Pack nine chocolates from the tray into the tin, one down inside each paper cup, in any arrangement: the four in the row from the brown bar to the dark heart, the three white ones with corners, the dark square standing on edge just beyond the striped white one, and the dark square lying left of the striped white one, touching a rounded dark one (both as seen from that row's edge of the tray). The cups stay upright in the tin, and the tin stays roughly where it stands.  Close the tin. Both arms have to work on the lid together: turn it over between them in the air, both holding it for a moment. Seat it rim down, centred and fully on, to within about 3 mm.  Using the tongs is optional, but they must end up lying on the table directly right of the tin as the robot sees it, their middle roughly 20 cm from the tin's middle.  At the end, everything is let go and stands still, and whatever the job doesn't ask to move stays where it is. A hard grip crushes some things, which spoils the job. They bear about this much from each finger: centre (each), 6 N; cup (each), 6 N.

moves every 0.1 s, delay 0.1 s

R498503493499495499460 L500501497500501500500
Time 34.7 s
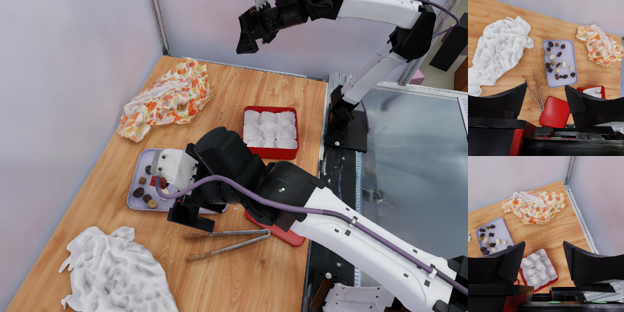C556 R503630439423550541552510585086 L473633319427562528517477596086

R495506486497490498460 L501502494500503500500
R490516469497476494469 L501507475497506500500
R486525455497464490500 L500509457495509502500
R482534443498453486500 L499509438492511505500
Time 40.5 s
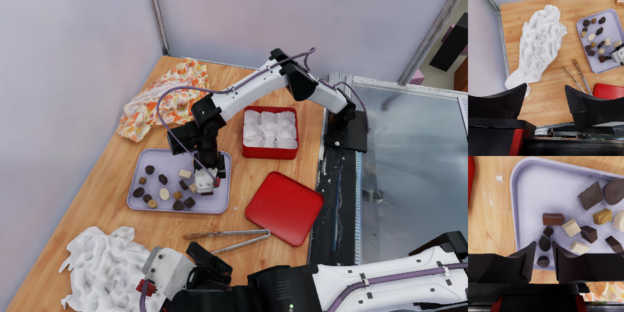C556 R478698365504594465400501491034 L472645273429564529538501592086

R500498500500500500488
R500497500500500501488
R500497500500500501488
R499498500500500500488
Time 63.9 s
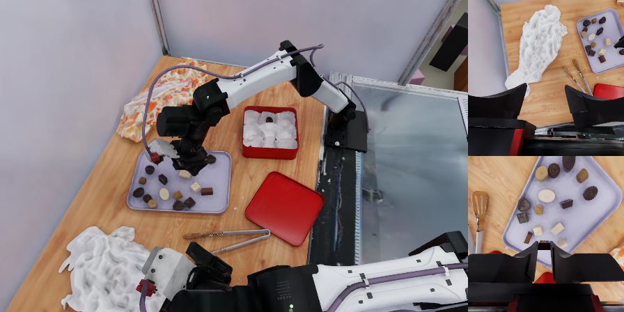C556 R466682362460588475450502587027 L472645273429564528538501593086

R545471562497527511500
R546482561498527510500
R549489561499527508500
R552492562499527507500
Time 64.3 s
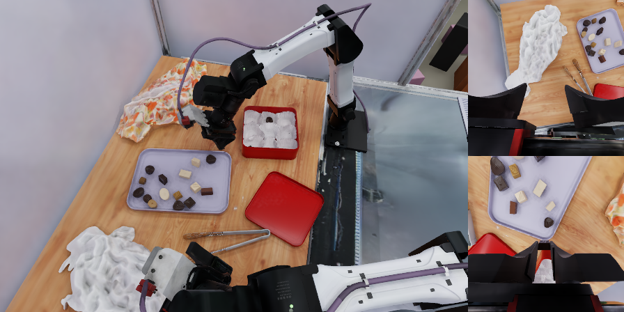C556 R485676382454587485470501596027 L472645273429564528538501593086

R550490560499527507500
R549490559499526508500
R536499547499522508500
R527509537500517507500
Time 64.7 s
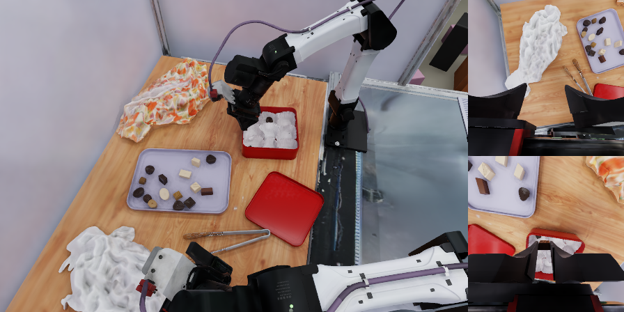C556 R503675399450586495493501600027 L472645273429564528538501593086

R512522521500512505500
R504531512500508504500
R499527507500506504500
R498521506501505504500
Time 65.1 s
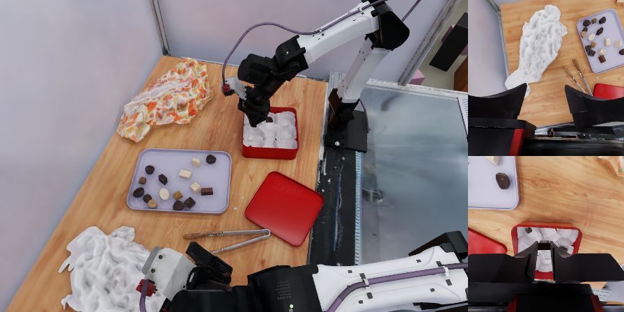C556 R509681405449586499502502600027 L472645273429564528538501593086

R496512506501505504500
R497508505501504504500
R498506505501504503500
R500506506501504502500
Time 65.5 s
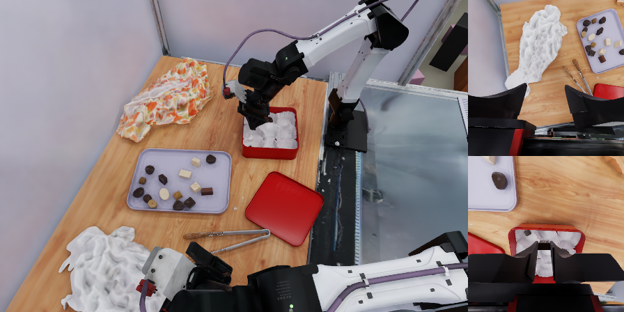C556 R508684405448585499502502600027 L472645273429564528538501593086

R501506506501504502500
R501506506501504502500
R501505505501504501500
R499501504501503502500
